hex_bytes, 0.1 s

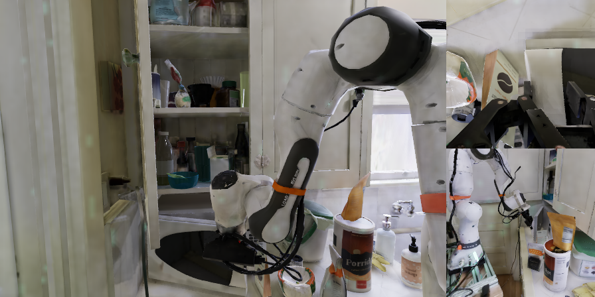R 45 429 705, 13 89 43, -96 0 29, 43. Camera 576, 0 8 100, 100 1 0

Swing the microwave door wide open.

7C87F57397EE8057DE4CB
